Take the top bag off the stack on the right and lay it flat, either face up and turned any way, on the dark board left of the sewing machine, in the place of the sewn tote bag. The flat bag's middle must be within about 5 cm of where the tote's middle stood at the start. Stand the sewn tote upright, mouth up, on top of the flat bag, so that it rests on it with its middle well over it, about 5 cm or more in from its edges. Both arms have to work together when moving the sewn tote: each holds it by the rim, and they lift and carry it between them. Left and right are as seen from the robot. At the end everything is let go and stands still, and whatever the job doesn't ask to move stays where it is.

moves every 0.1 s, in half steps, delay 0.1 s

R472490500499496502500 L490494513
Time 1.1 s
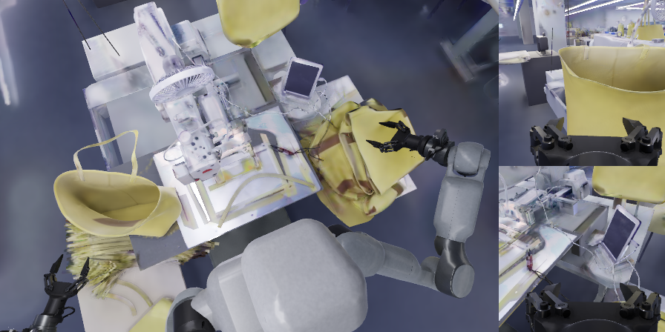C575 R617747344440561552564498577090e643721219 L353746237511527596599501488090e427741137

R443478497501490503500 L483488526
R425472498503486503500e510468502 L480484533e465464495
R451480500502492501500e513456494 L486492520e478458485
R455490495498492499495 L487500516496500499500
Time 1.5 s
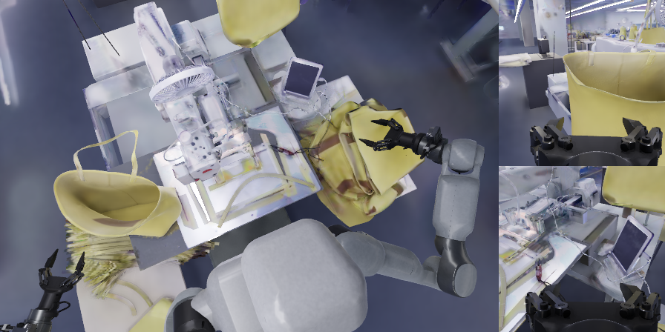C575 R607742344435559549560498580090e644718219 L350743243511527596599501488090e422738137

R442482494499490502495 L482496523
R428474497501488503500e510464508 L480486533
R451482500502492501500e510454502 L487490521498500499500e477472499
R453490494500492500500 L486492520498500499494e477466498
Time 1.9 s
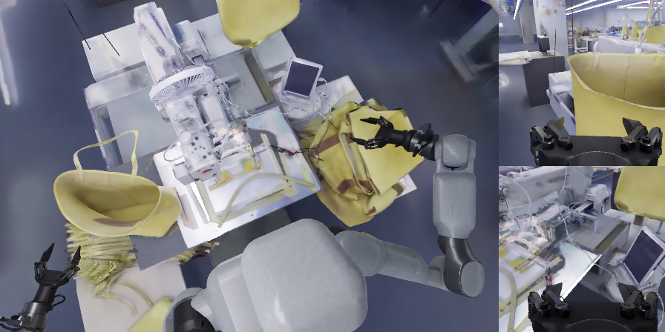C575 R596738344432557545554499584086e646713220 L347741248511527596599500488090e417733138

R442482494499490502500 L482492525496500499494
R429474495501486503500e509472521 L479488531
R451480500502492501500e508464512 L486494518
R452488496500492500495 L486494518
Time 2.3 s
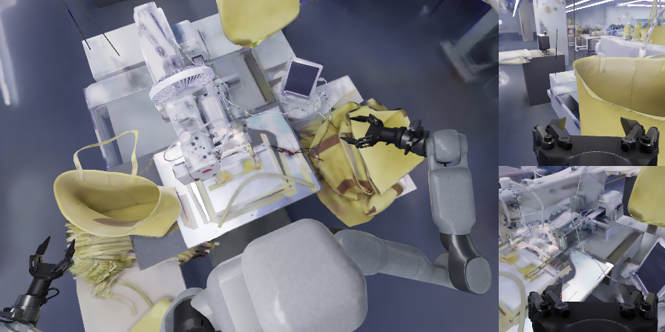C575 R585734343428556541549499587086e647708223 L344739253511529595599500488084e412728139

R439482495499490502495 L481490527
R427476495501486503500 L478484534e469472514
R449482497502490501500e506474517 L486492520e481476505
R450484495501492503500e507468516 L487496516496500500500
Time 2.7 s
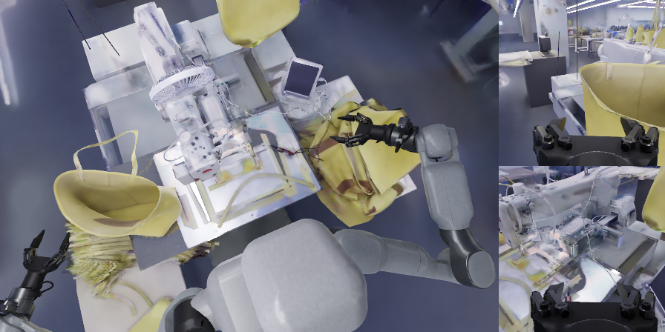C575 R574730343424554537543500590081e649705227 L340736258511529595599500488084e407725142

R441486492499490502500 L480492524
R427480488501486503500 L479486532
R451486494502492501500 L486494518
R450486491502492501495e503478519 L484494518499498497494
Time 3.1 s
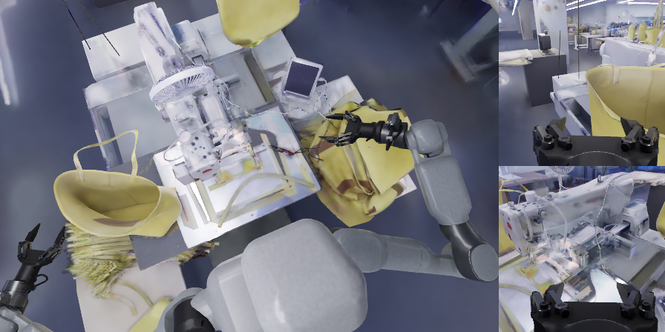C575 R563727341422553532538500593081e649701231 L337734263511530595599500488084e402721145

R438482488501490503495e505474526 L479490526499498497494
R425486483499488502500 L479484532498500499495
R451492489499492502500 L486492520
R449490486502492501500 L484492519
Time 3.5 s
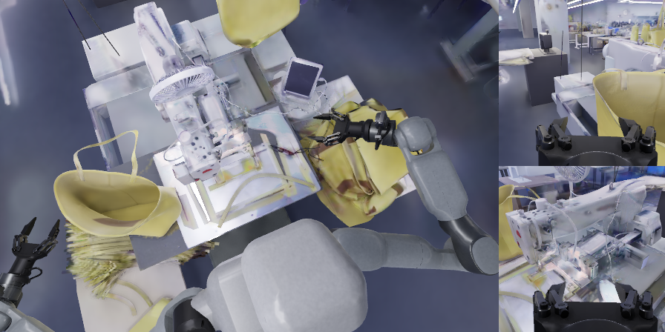C575 R552724339419552527532500595077e650698236 L334732268511531594599499488079e398718148

R439484487502494501500e501482524 L480492524
R424482481501492503500e502478533 L479486532
R450494485 L486492520
R452496481498494499500 L484492519
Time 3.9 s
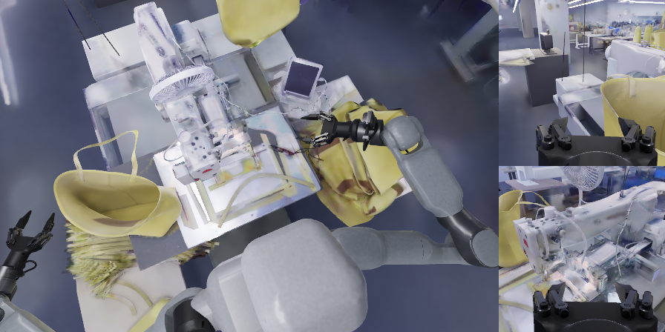C575 R540721337417550525529500596077e650696241 L330730273511531594599499488079e394714152

R439490480500494500500 L480490524498498499500
R424486474501492503500e498484538 L477486532
R449492482501494503500e499480523 L484492519
R452500479500494500500 L484494518498500499494
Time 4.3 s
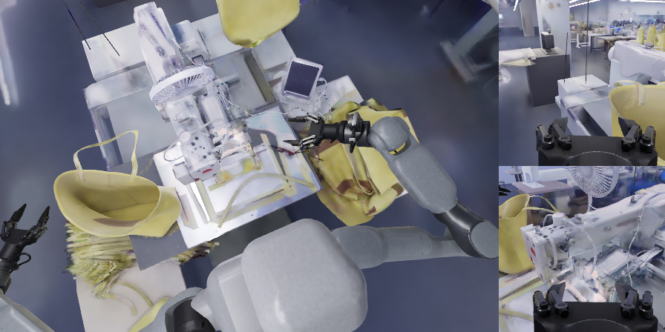C575 R529719334416549523526500597077e650695247 L327727278511532594599499489079e390709156

R440496478500494500500 L482490525498500499494
R426492469500492500500 L479484532497500501495
R451492478500494500500 L484492519
R449492478501492503500 L492496514496498499500
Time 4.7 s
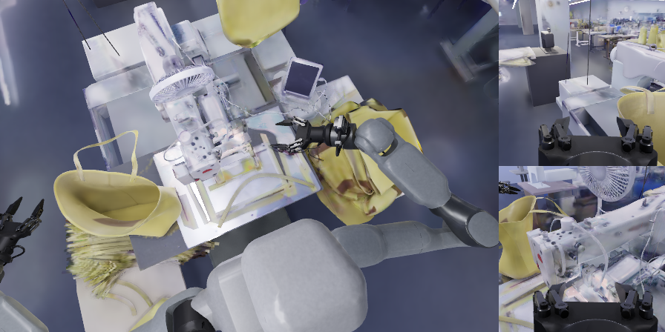C575 R518718330415549520523500597077e649695254 L324725284511533594599499489073e387704161

R440490478501494503500e491490544 L497496518494498498500
R426490469499492502500e488492558 L501490524494500498500
R451498476500494500500 L501494513
R450498474500494500500 L500502504493498497495
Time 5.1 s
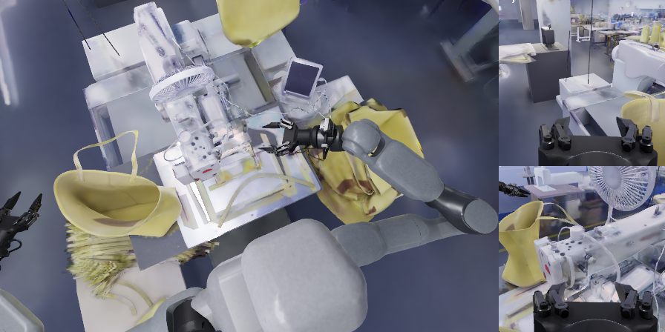C575 R507716326414548518520500598077e647694263 L324723287511536593599497489073e385701163

R439494476500494500500 L502504501488496497495
R425490466501490503500 L506496507488498497500
R449492476501492503500 L506492507493500497500
R450494474500492500500 L507494505492500499500
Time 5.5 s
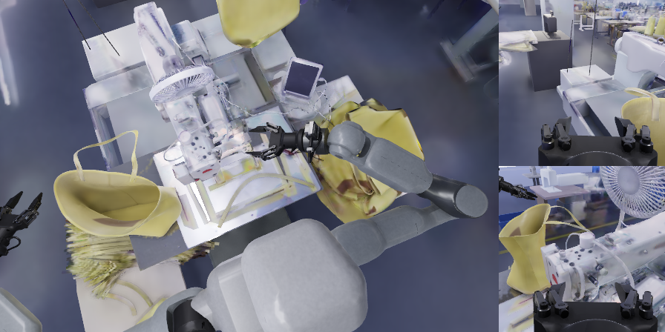C575 R496715322413547515517500599077e643696274 L325724288511542590599494491068e385700164

R439492476500494500500 L506498500488498497500
R425488466501492503500 L511494504488498497500
R450492474501494503500 L509494506494500500500
R450496474502492501500 L507496503492500499500
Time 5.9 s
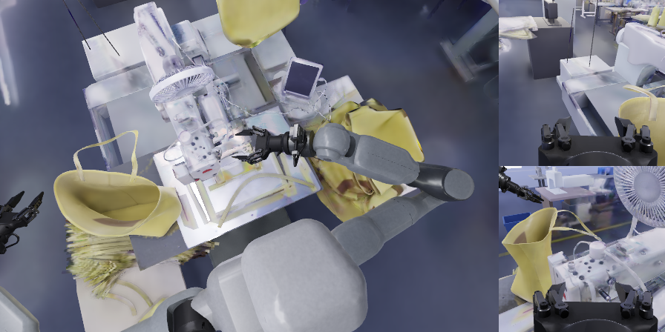C575 R486714319412546513514500599077e638697285 L326724288510549587599492493068e384698166

R439496476502494501500 L508500501488498497500
R425496466499492502500 L513494505488500497500
R450498474499492502500 L510496502494500498500
R452502475498496499500e460484547 L510496502494500498495
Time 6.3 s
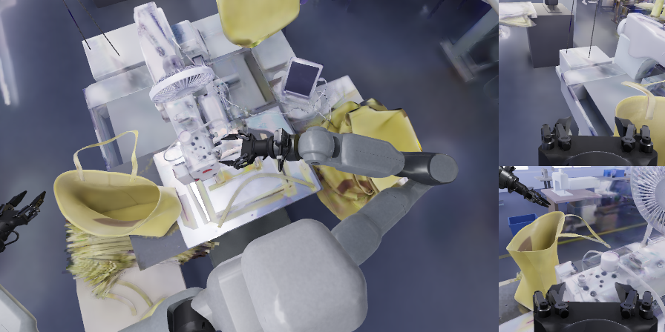C575 R473714314412546510511500599077e628697298 L327724288510555583599489495068e383696167

R440502478e447476559 L512500498488498497495
R426500469497498497500 L516496502486498497500
R450500474 L513492505494500500500
R451502476495502496493 L510496502494500500500
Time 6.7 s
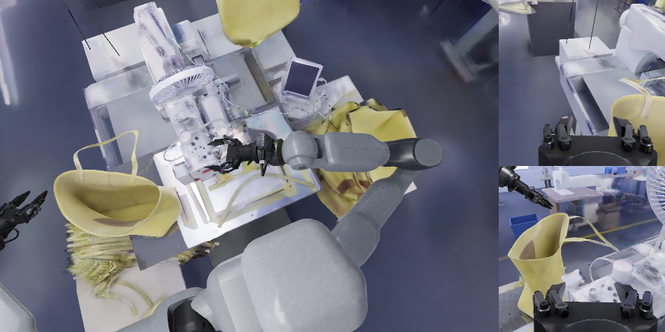C575 R463714311412547509511501599077e619694307 L329724288510561579599487497064e383694168

R440508477491510494493e427452553 L513500499489498496500
R426508464490508494495e408436558 L516496502486500497500
R454506475496504494500 L507498498490496498500
R451506476496504494495 L506502491487494499500e509424495
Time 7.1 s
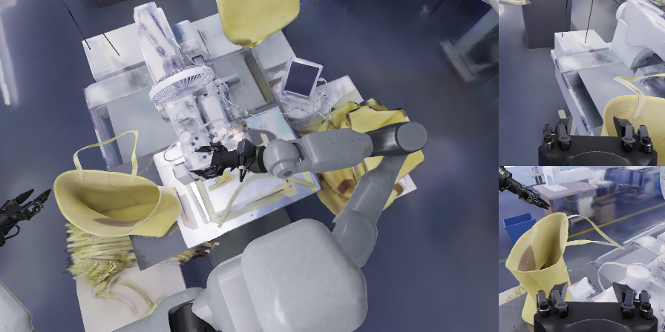C575 R453715307415551512518507598070e605687316 L332724289512565575599485497064e383688170

R440512477490510492495 L511504489486496497500e511416500
R427514467490510492500e394440535 L512502492486498499500
R452510475495504496500e431446518 L507506494490498498500
R455512478496504494495 L510506497490498498494e507448514
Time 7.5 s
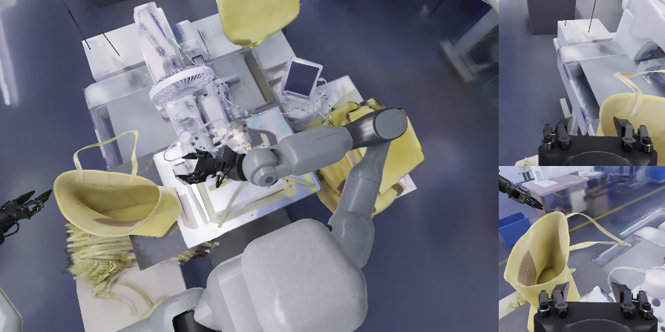C575 R442718302418555515526512596066e588680322 L334723288512571570599483501064e384674171

R442514479490512492495 L512508498486498497494e511434521
R433516469490510492500 L512506496486500499500
R451512472495504496500 L508508497490498498500
R461510480495504496500 L508504497493498497500e512454520
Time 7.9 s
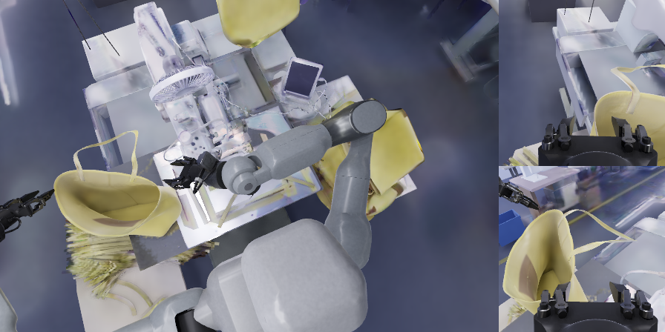C575 R432720299421559517533517593061e573675325 L336724288512575565598481504059e386665174

R465510484493506495500 L508504497493498497500e513450522
R465508484495506496500 L504506495492498499500
R471506486 L504508495494500500500
R477504489497502497500 L505504498494500498500e511464521
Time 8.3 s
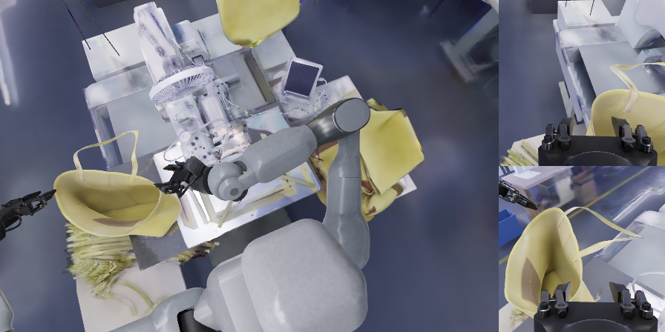C575 R425722296424563518538520591061e563673325 L338724287513578561598480505059e388657178

R483506493 L504502500e515456527
R484502496498504499500 L500504496
R486502497 L500506496496498500500
R487504495498502499500 L503504499e512468524
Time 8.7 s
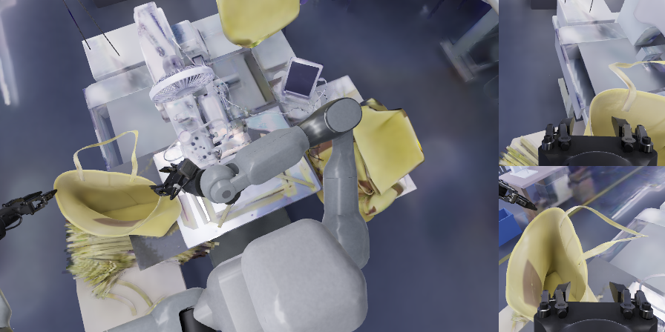C575 R423723295425563519539520590061e559673325 L338724287513579560598480506059e390652181

R489504496 L504502500e518458531
R489504496497502497500 L500508494494500500500
R493504497 L500508494
R496500499
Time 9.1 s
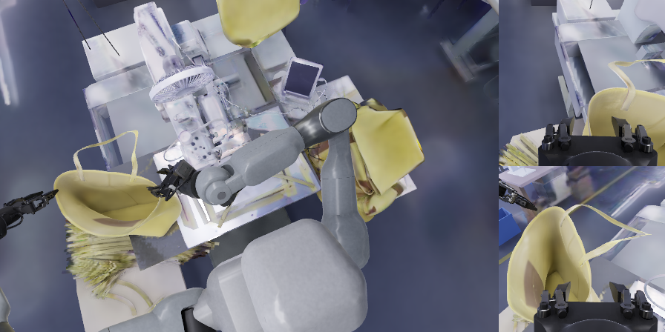C575 R421723294426565518541521589061e556672325 L339724287513580558598479507059e392647185

Le509482514
Le509482514
hold
hold
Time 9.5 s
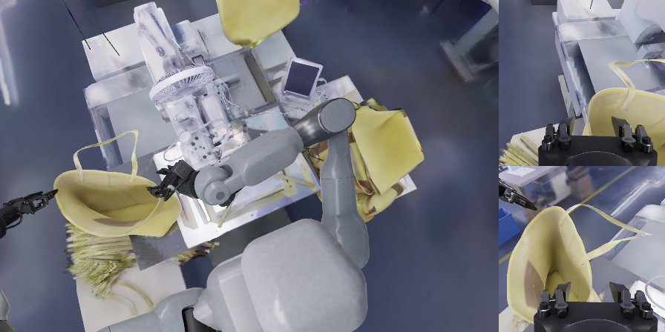C575 R421723294426565518541521589061e556672325 L339724287513580558598479506059e393646186

hold
hold
hold
hold
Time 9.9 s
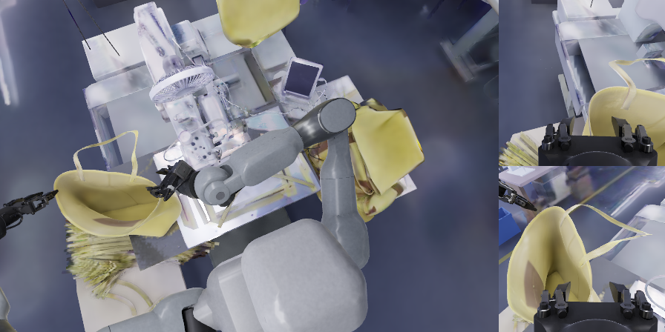C575 R421723294426565518541521589061e556672325 L339724287513580558598479507059e393645186

hold
hold
R492516503 L501516509
R483534504 L500532515
R481544503 L500538515
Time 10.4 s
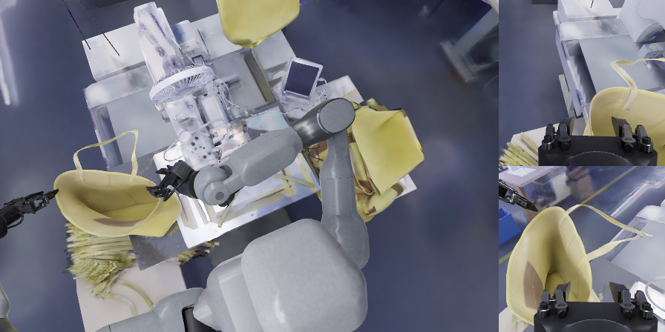C575 R419726295426564519541521589061e555673325 L338727288513580558598480507059e393645188

R487540501 L503534514e504488534
R488530502 L504526512e509480536
R493518502 L500518500
R494514500 L500518500
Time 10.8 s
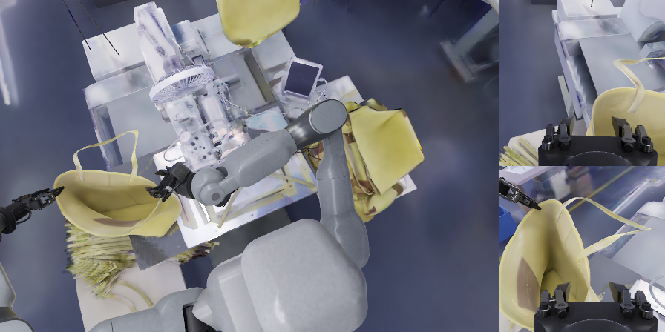C575 R417731295426565519541521589061e552676325 L338732290513580558598479507059e392645193

R493514502 L500514504
R493516502 L502514507e506488522
R493514502 L502510507e509484525
R494514500 L500514500
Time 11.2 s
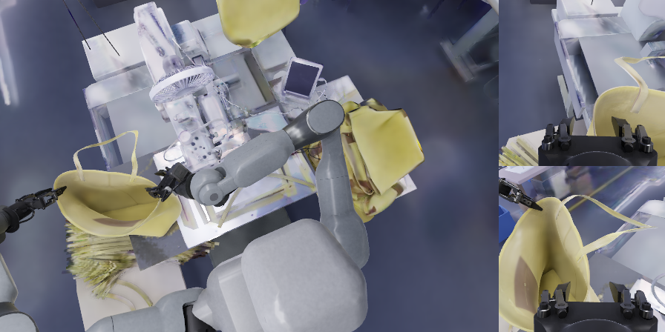C575 R416734295426565519541521589061e551677325 L338734292513580558598479506059e393644195

R496514500499498502500 L499514502
R495514502 L500512504500498500500
R499510504 L500506504
R499506504500502500494 L503502503501500498494e506492513
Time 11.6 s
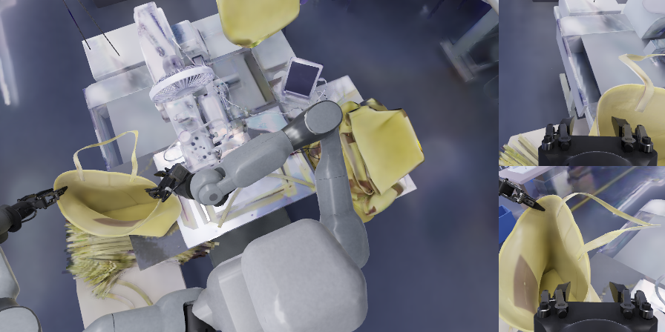C575 R415736295426564518540521589060e550679326 L338736292513580558598479507058e393643197

R499502502500500500494 L503500503500500500494e506490513
R499502502500500500488 L499502497499500502488
R499502502500500500488 L501502498500500500488
R501502503500500500488 L503502499500500500488
